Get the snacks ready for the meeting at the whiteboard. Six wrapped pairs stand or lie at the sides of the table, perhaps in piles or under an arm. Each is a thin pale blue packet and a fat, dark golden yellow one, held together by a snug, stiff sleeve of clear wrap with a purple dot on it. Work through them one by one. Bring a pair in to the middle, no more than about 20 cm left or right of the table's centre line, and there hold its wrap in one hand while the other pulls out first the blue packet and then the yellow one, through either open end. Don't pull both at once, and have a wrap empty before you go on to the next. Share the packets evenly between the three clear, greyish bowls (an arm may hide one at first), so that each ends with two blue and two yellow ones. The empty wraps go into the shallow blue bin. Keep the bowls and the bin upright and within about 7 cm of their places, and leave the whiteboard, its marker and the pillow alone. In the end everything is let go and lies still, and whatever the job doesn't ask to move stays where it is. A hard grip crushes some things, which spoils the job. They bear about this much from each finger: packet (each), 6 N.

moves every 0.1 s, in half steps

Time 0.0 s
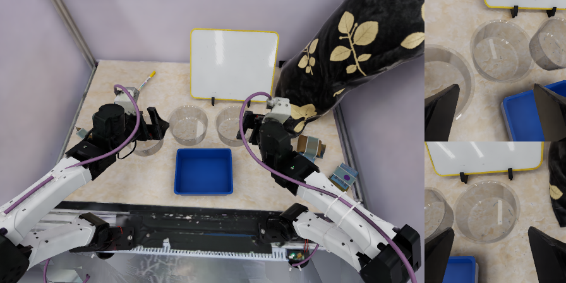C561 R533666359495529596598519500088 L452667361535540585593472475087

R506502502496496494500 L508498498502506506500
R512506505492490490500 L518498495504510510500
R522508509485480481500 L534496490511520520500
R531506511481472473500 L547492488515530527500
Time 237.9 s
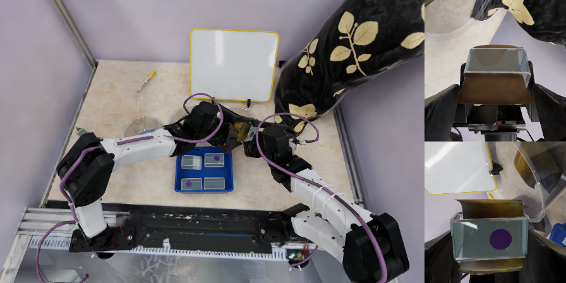C561 R530681363489553584480581446075 L525678359569552550526417550086

hold
L500500500500502498478
L500500500502502498478
L500500500502502498484
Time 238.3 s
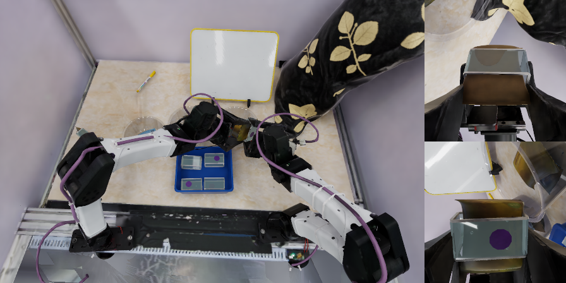C561 R530682363489553584480581446075 L525678359569552550526418550069

L500500500502500500495
L500498500
L498498500
L496496498
L492494494502500500507
R502500502 L488492491
R504502504500502498490 L481488487
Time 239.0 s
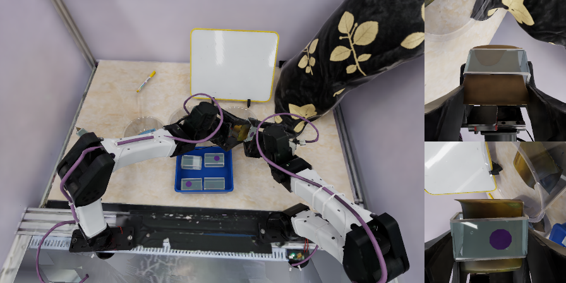C561 R530682363489553584480581445075 L525678359569552550526417550068

R506504504 L477484485
R506506506498502498490 L473480481
R510506508498504496490 L469476479
R514508509500506494490 L467474478
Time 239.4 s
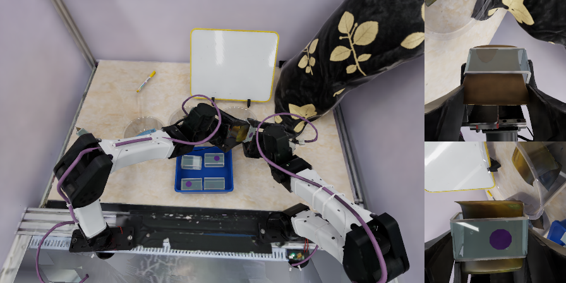C561 R528682362486554583480581445075 L523678358569551550525417550068

R519510513500510494490 L467472476
R523512515500512492490 L467470474
R527514515498514492490 L467470474
R531516517498516490490 L467470472
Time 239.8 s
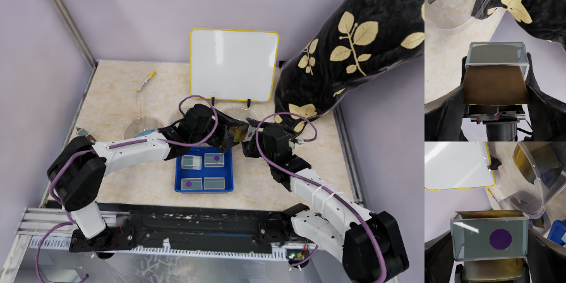C561 R528682363485553583481581445075 L521677356569551551525417549068

R535518516498516490490 L462468468
R537518516496518490490 L460466466
R537516516498518490490 L458466466
R537516514498518490490 L460468468
